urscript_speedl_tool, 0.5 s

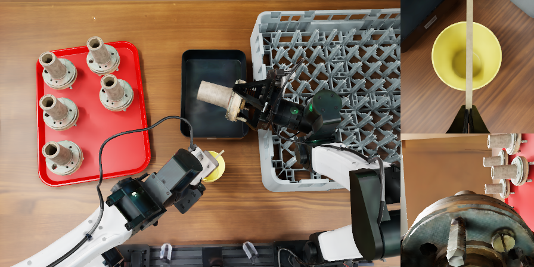R 83 696 301, -94 2 33, 1 100 -3, 93. L -15 785 135, 38 86 33, 67 -1 -74, 4. Camera 909, 0 95 30, 100 0 0

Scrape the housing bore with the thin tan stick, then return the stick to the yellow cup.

speedl(in_tool([0.000, 0.000, 0.000, 0.00, 0.00, 0.00]), a=5) # right
rq_move(115) # right
speedl(in_tool([-0.001, -0.001, 0.000, 0.00, 0.00, 0.00]), a=5) # left
rq_move(255) # left
